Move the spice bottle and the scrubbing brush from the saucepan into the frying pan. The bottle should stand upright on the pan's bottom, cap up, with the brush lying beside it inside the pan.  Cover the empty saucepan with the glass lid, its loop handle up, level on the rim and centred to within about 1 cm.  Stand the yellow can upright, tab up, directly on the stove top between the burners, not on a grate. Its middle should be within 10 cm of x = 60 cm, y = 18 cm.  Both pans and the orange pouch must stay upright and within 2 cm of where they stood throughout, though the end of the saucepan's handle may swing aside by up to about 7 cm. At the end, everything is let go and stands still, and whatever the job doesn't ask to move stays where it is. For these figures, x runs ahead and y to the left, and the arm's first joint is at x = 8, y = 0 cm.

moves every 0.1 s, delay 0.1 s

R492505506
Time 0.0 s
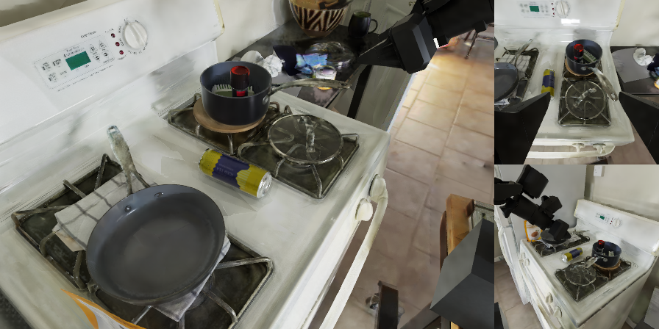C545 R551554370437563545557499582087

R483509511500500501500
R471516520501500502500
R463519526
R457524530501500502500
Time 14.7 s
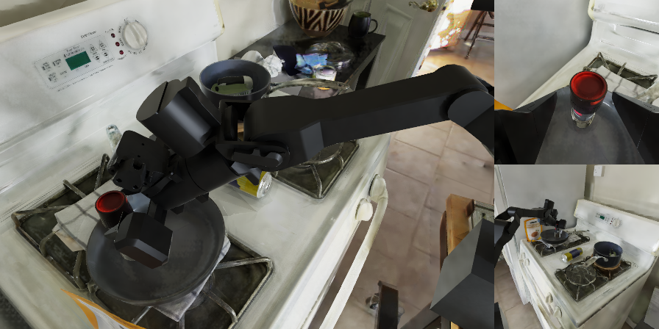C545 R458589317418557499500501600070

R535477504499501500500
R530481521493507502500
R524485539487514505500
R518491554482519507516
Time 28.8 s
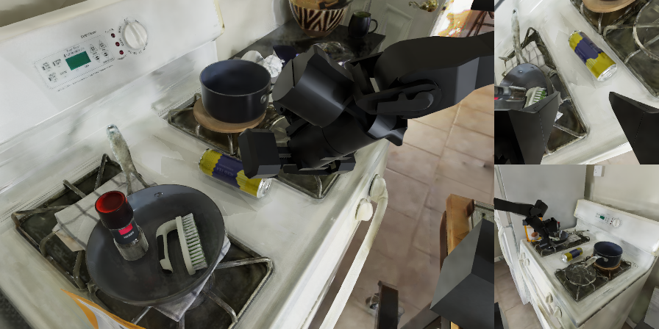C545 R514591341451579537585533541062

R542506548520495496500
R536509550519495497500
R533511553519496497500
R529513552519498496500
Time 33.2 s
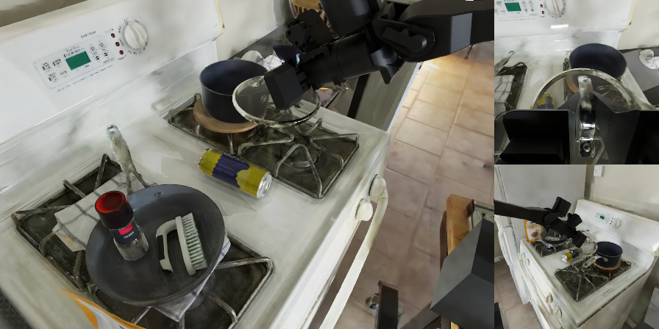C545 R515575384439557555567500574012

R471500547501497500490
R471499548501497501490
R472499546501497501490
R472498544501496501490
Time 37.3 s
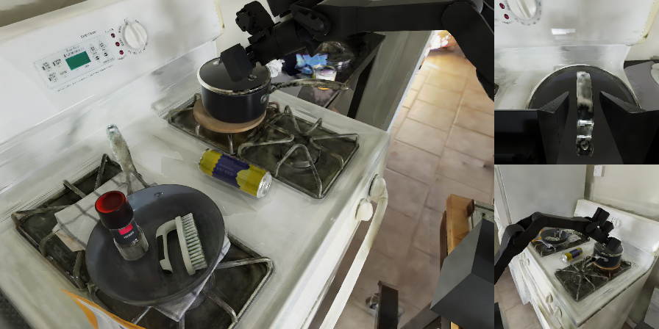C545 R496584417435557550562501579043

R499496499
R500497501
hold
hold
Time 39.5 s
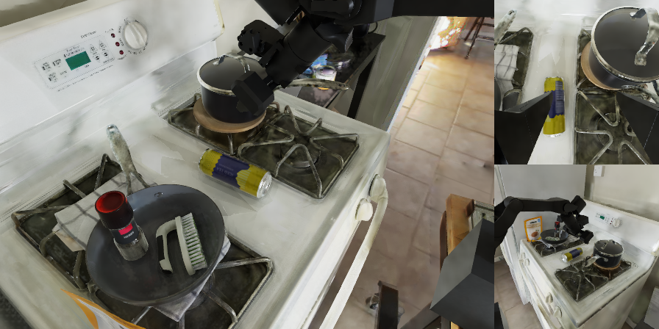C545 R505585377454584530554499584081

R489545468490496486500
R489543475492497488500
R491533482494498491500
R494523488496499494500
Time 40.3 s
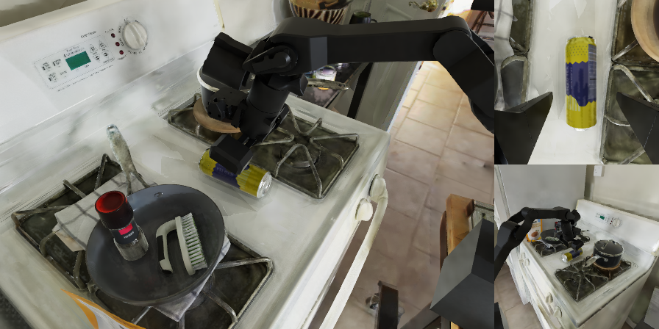C545 R500606362474595515550500587081

hold
R497509502
R493519504499500499500
R490525506498500498500
R490527507
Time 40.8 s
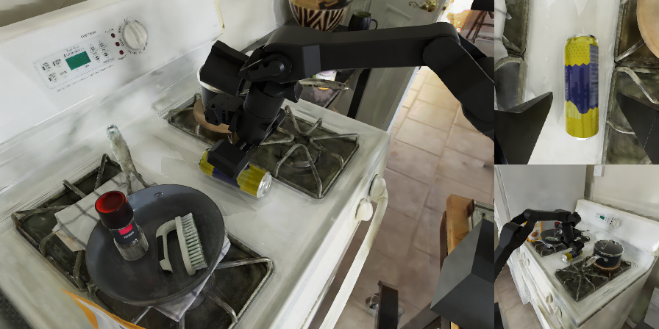C545 R498611363475596514550500587081

R491524506499500498500
R491522505
R495512503499500499472
R498504501500500499472
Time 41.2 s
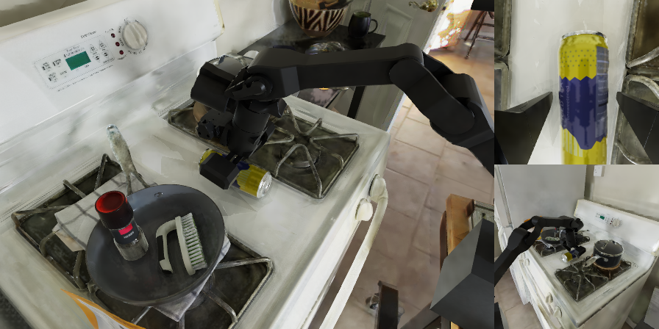C545 R495620365477596513550500587073

R500499501500500500486
hold
hold
hold
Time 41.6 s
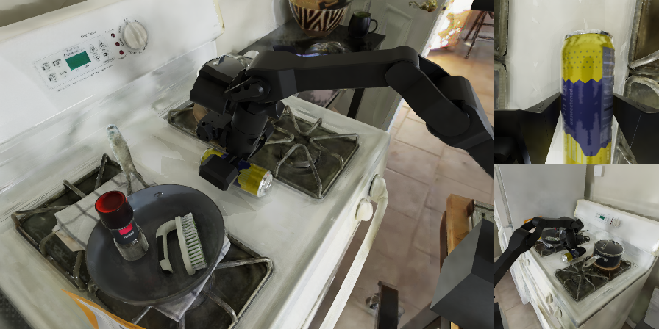C545 R495621365478597513550500587055

R505500492499500498500
R510500483497499495500
R516501475496499493500
R518501471495500492500
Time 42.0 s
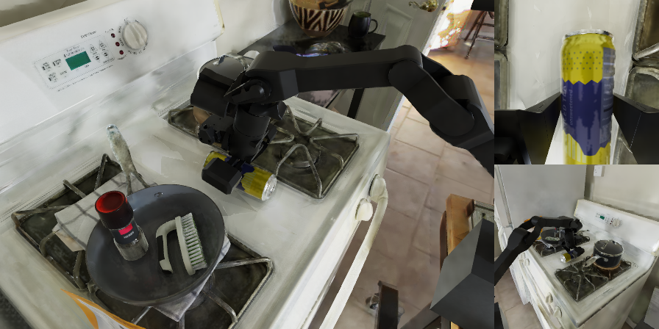C545 R499621360483598510549500587055

R519502469495500491500
R519501469495500491500
R516501474495500492500
R514502479495500492500
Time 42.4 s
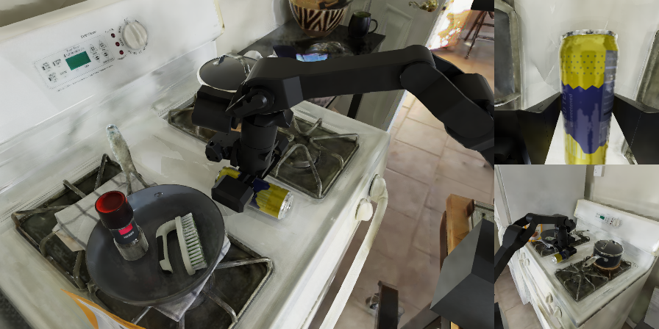C545 R505621350493600504549499587055

R508501489497500496460
R503500497499500499460
R501501500500500500460
R500501500500500499460
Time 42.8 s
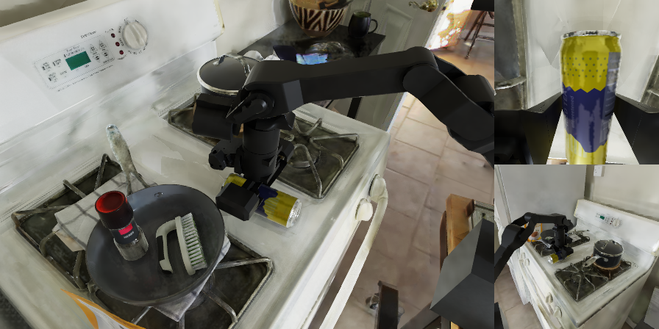C545 R508620346498600501549500587053

R500501499500500499460
hold
hold
hold
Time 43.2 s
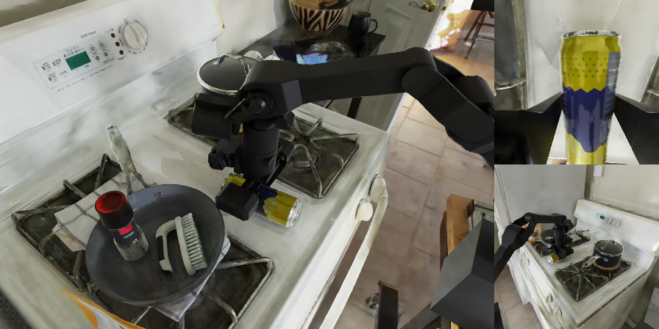C545 R508620346498600501549500587053

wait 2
R501488500501500503490
R502477499502499506490
R496473504506498513490
R489474507508498518490
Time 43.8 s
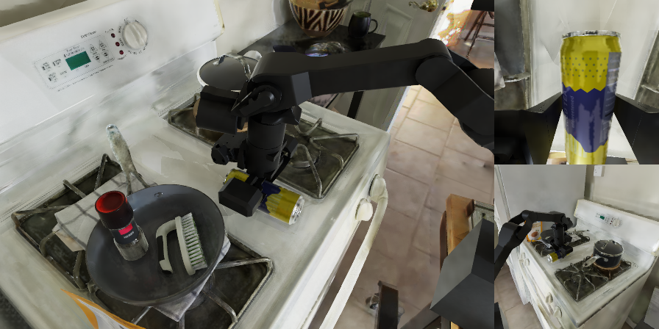C545 R508614346491599504549501587053

R482477512511497524490
R479477515513497528490
R477477516514496531490
R477475515513496531490
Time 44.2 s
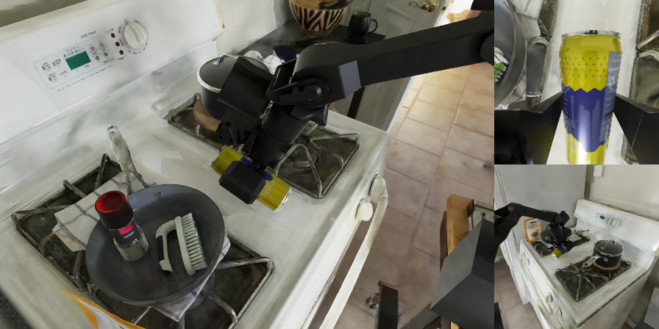C545 R500607351456588518544504590053

R479477514513496531490
R480477513514496532490
R489486508514497532490
R495492503514496532490
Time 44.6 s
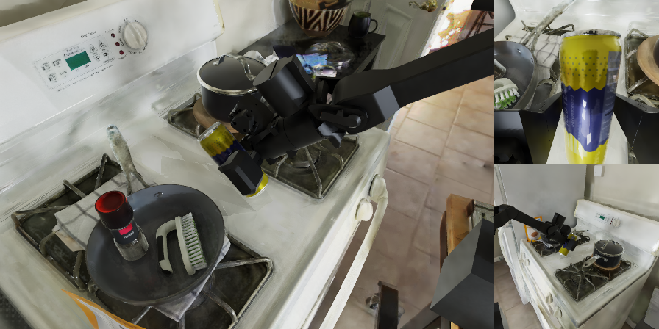C545 R493600356422557528537505593053

R499497499514496531490
R499496500514496531490
R500496500511497526490
R500496500510498522490
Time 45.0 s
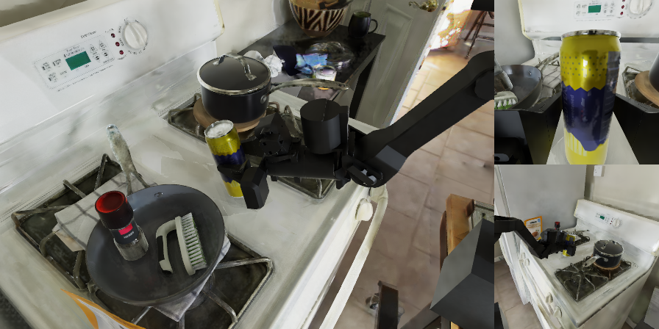C545 R492601356407521530531503595053

R499500499506498515490
R500505499504499509490
R499508499502499504490
R499508500
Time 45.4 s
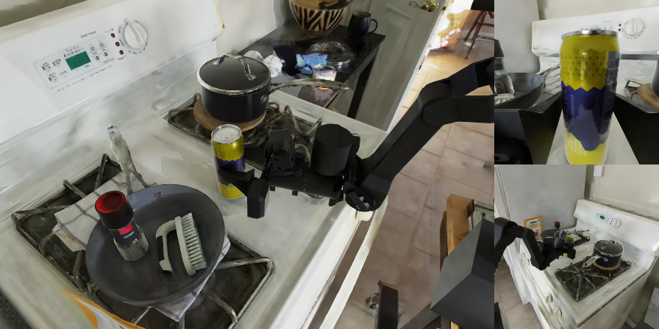C545 R492603356404502528528501596053

R499503501
hold
hold
hold
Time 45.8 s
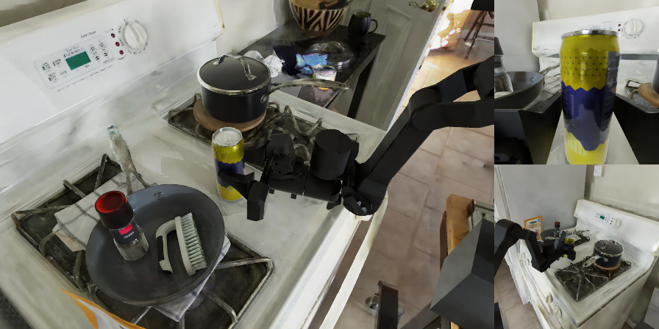C545 R492604356404500528528501596053

hold
R500499500500500500531
R500499499500500500531
R500500499500500500529
R500501500500500500508
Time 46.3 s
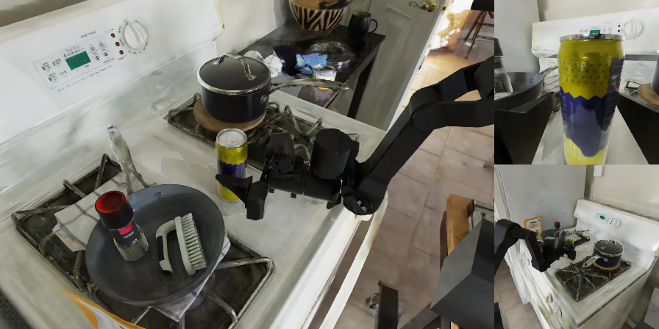C545 R492604356404500528528501596080

hold
hold
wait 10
R511496497499500498500
R522493493499500496500
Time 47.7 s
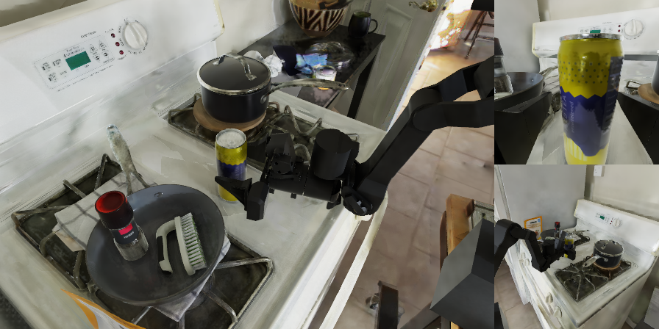C545 R493603356404500528528501596083

R532487491498500493500
R535483489497500491500
R537474488496500489500
R537467489496500487500
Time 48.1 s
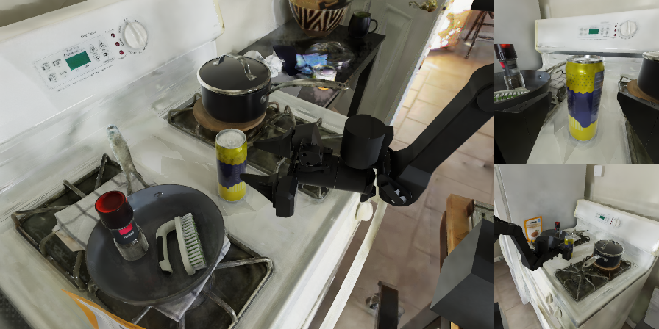C545 R505597352405511528528501596083

R529472491497500489500
R521479493498500492500
R511490497499500496500
R503496498
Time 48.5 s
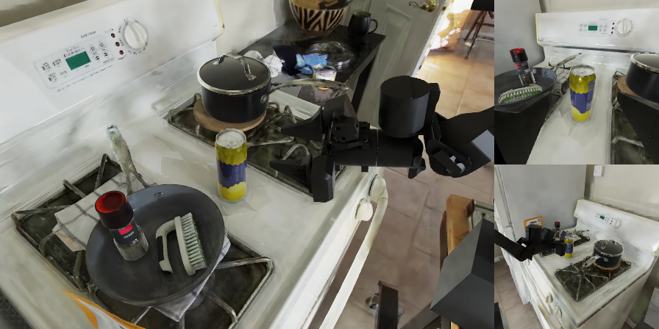C545 R515587349407525527528501596083

hold
hold
hold
hold
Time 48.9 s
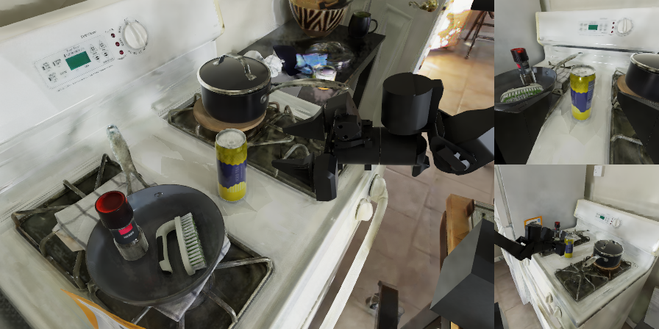C545 R516587349407525527528501596083

hold
hold
hold
hold
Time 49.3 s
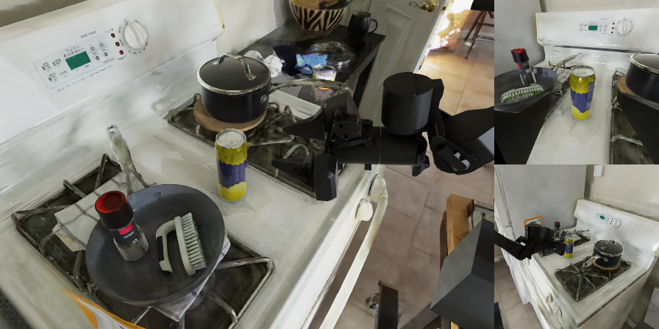C545 R516586349407525527528501596083

hold
hold
hold
hold
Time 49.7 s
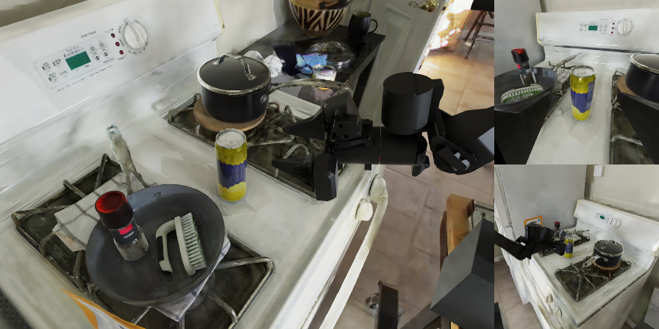C545 R516586349407525527528501596083

done
